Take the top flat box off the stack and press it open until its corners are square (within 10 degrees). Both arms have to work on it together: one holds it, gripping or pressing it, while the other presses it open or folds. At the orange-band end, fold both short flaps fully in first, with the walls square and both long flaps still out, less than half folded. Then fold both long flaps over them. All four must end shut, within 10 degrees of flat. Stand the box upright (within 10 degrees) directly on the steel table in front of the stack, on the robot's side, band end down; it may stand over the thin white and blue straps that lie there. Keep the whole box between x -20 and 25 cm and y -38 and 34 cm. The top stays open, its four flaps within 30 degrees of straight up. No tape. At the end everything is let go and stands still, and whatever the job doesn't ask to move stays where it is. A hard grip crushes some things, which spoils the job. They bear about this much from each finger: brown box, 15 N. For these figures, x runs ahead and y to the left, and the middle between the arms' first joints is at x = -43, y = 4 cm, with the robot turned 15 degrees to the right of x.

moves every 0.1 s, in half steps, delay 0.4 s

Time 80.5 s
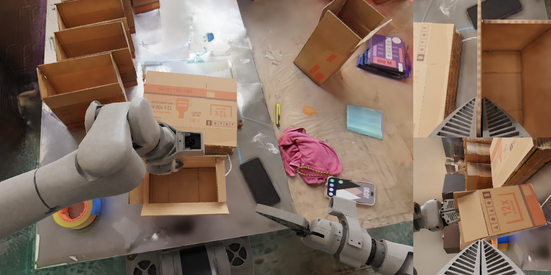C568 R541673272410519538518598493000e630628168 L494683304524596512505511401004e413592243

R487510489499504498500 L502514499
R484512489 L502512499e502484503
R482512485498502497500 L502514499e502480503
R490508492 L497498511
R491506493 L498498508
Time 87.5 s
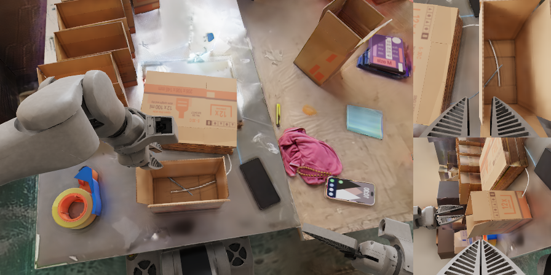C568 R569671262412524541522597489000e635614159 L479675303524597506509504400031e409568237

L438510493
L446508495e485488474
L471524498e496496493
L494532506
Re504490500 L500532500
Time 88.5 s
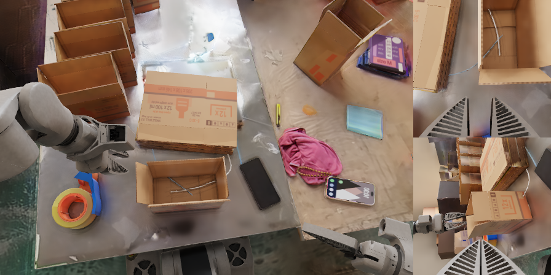C568 R569671262412524541522597490000e635613160 L459681302524597507509505400031e401569228

L522502498
L517502497
L515500498e510488508
L515500498e510488508
L514496504
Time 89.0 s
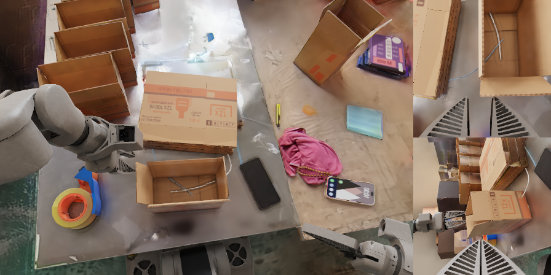C568 R569671262412524541522597489000e635613160 L463683302524597507509505400031e402569230

L513498502
L512498500
L510498501
L506500499
L504500500
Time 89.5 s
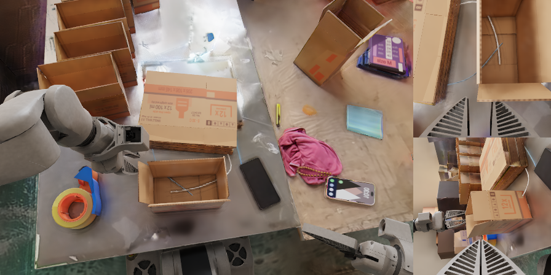C568 R569671262412524541522597489000e635613160 L466683302524597506508504400031e404568232

hold
hold
hold
hold
hold
hold
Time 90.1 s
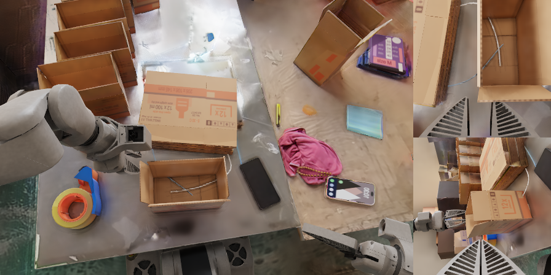C568 R569671262412524541522597489000e635613160 L467683302524597506508505400031e404568232

L485478497
L470456497
L457424498
L451406499
L443400501
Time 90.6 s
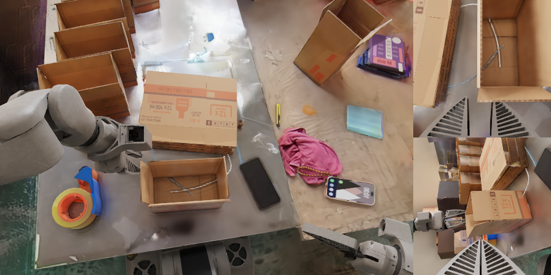C568 R569671262412524541522597489000e635613160 L467682302525597506509504400031e404567232

L438402502
L460440503
L484478505
hold
hold
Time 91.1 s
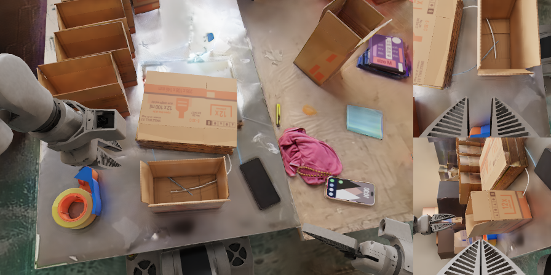C568 R569671262412524541522597489000e635613160 L456663300525597505509503400031e400560224

hold
hold
hold
hold
hold
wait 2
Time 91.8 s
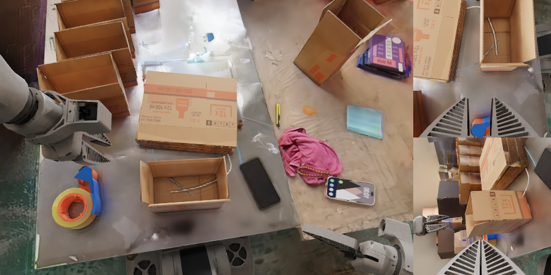C568 R569671262412524541522597489000e635613160 L452658301525597506509504401031e399558220

hold
hold
hold
hold
hold
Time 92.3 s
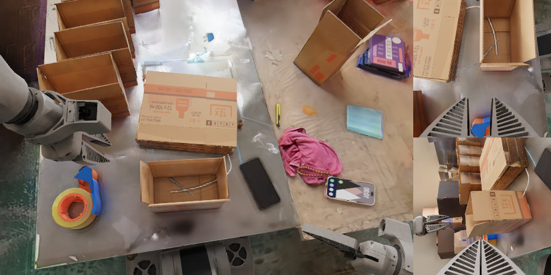C568 R569671262412524541522597489000e635613160 L452658301525597506509504400031e399558220

done
